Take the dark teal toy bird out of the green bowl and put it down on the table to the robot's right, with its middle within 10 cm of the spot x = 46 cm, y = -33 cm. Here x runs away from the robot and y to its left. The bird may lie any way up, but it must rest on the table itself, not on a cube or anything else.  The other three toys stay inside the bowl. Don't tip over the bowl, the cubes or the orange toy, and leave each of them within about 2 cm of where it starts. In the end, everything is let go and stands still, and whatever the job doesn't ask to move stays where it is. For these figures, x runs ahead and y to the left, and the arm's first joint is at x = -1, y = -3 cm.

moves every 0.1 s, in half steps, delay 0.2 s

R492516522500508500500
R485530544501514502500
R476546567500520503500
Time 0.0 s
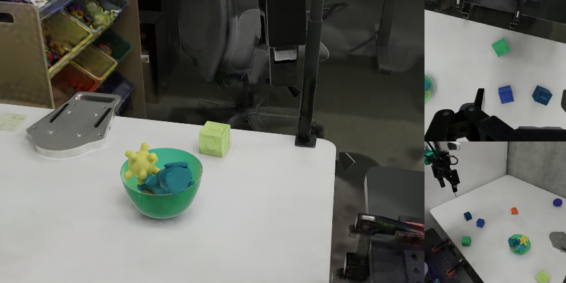C532 R517549362509600504499504400088e629460359

R471556584501524502500
R469560591501528502500
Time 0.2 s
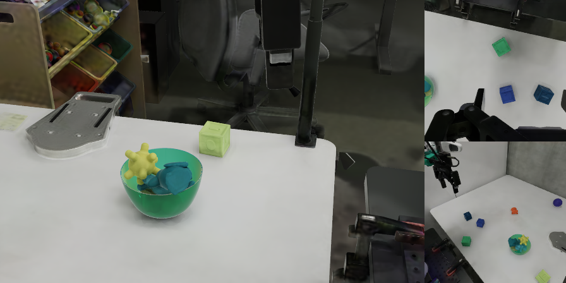C532 R516551364509600503496503400088e628460360

R474548574504522502500
R474546572504522502500
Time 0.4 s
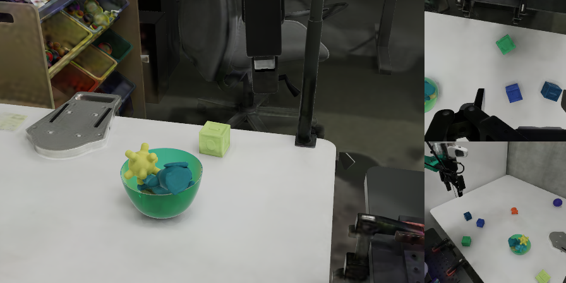C532 R514555370508600502491502400088e625459360

R472546573504522502500
R472552578504526502500
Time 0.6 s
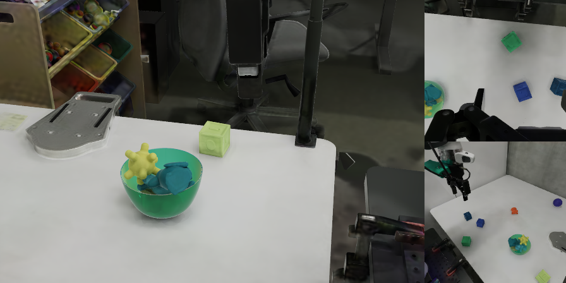C532 R512559375508600501485502401088e621458360

R477544569504522502500
R477548572504522502500
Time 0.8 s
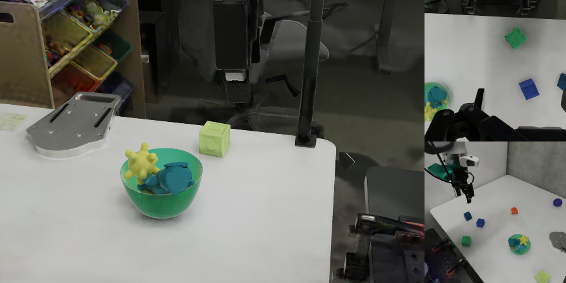C532 R510562380508600501480502402088e618457361

R474550574504522502500
R472554581503524503500
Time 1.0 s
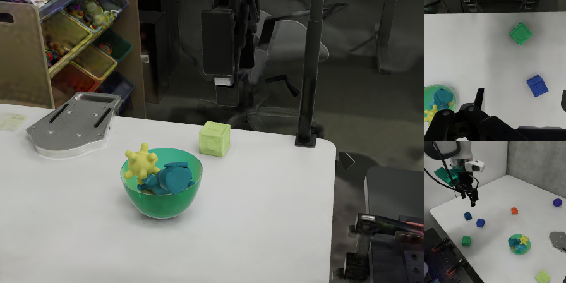C532 R509566384507600500474502403088e614457361

R475544570504522502500
R475546573503522500500
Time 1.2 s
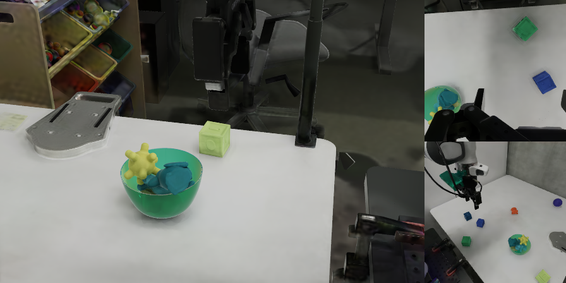C532 R507569389506600500469502405088e611456363

R471546574504522502500
R467552582504524502500
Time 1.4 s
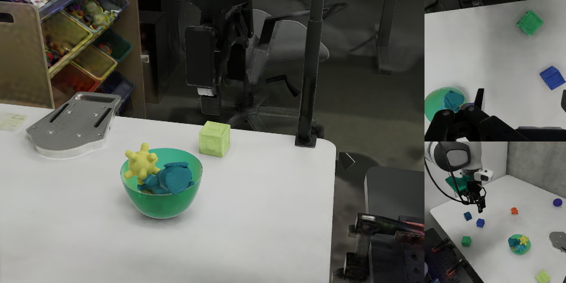C532 R506573394506600500464502407088e606456364

R471544571503520500500
R471548574503522500500
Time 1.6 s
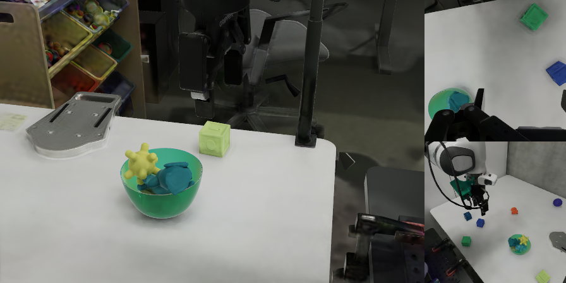C532 R505577398505600500459502409088e603456365

R466550575503524500500
R464556582504526502500
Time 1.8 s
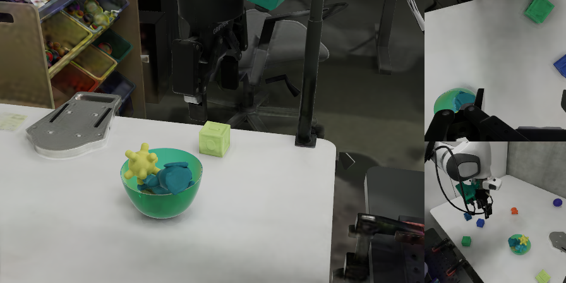C532 R503581403505600499455501411088e598456367

R470546570503520500500
R471552571503522500500
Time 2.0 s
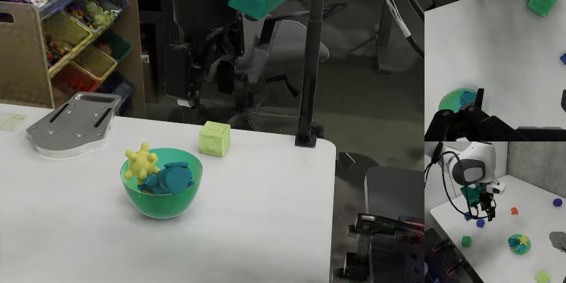C532 R501584407504600499450501414088e594457369

R469554573503522500500
R466560578501526502500
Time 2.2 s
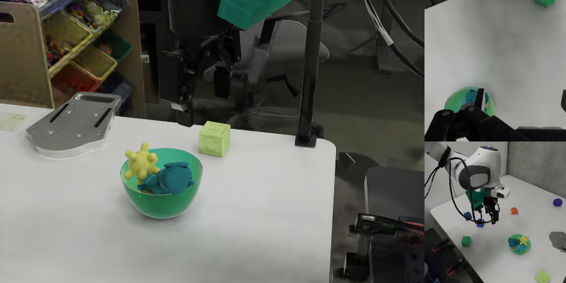C532 R500588412504600499445502416088e589458372

R470550567501522502500
R469554565501522502500
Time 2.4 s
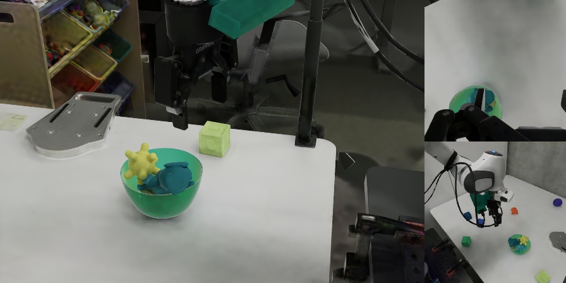C532 R498592416503600500441502419088e584459374

R466558565500524503500
R464564569500526503500
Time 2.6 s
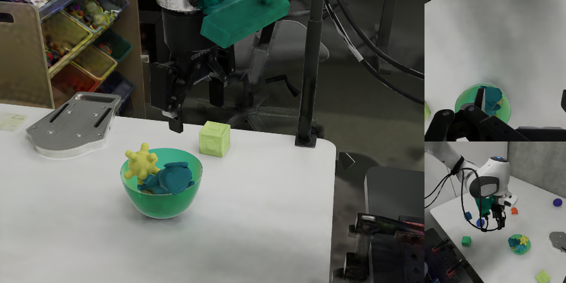C532 R497596421503600500437502422088e580461377

R469556560498522504500
R469560560498524504500
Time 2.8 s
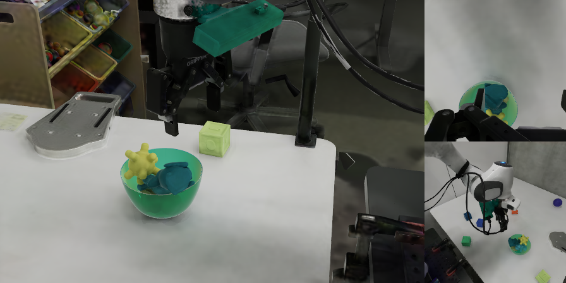C532 R496600425503600501433503426088e575462379

R468564561498526504500
R467568564498528504500
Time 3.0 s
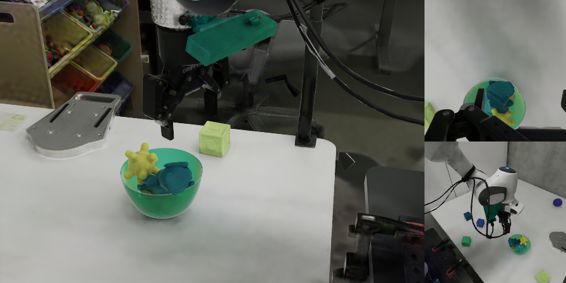C532 R494605429503600501429502429088e571465382

R469560557500524503500
R471556550500518503500
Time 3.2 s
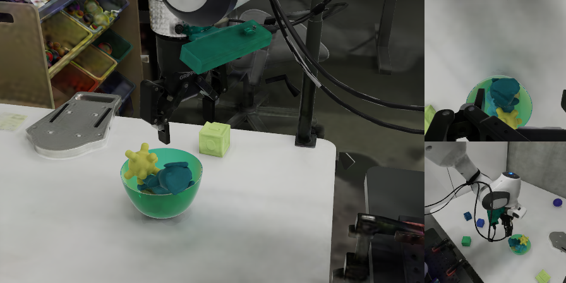C532 R493609433502600500425502433088e567467384

R473550543500514503500
R476544536498512504500
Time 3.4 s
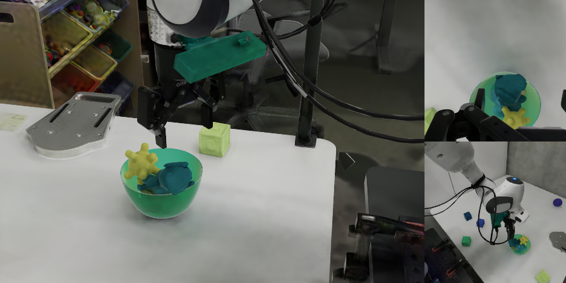C532 R492614437502600500422502437088e563470387

R479536534498510504500
R480530530498510504500
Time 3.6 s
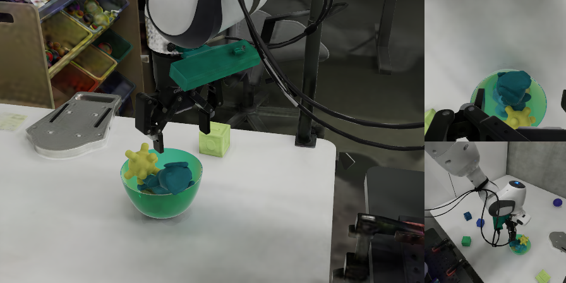C532 R490617439502600501421502439088e560473389

R482524525497508503500
R483520520497508503500
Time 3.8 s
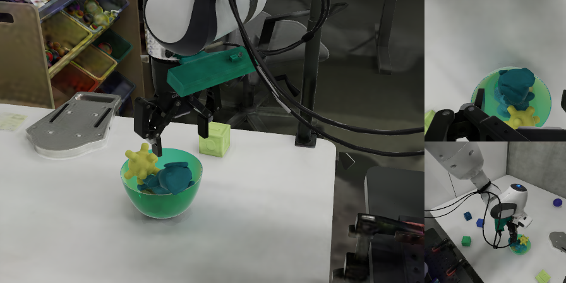C532 R490620441501600501420501441088e558475390

R484518518498506504500
R484516516500506503500
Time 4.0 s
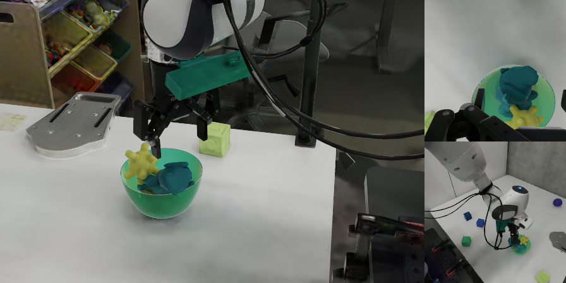C532 R489622443501600500419501442088e557477391

R484516516500506503500
R487514513498506504500
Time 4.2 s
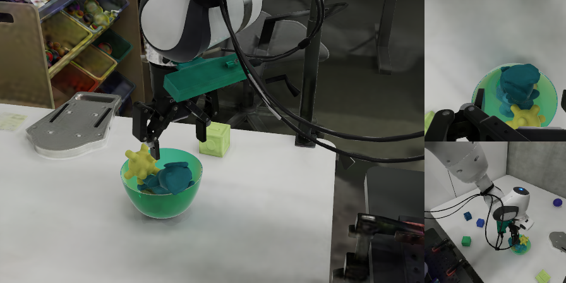C532 R489623444501600500418501442088e556478392

R489510512497506503500
R491506511
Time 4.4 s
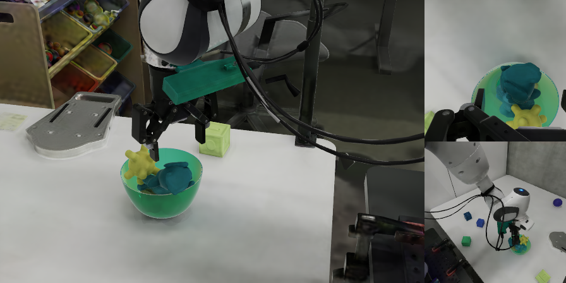C532 R488624444501600501418502443088e555478392

R491502508
R491500505
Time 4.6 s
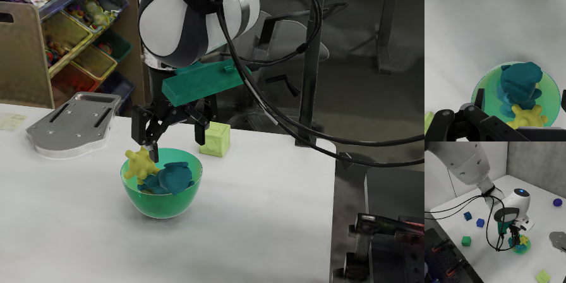C532 R488625445501600501418501443088e554479393

R491498505
R493498504
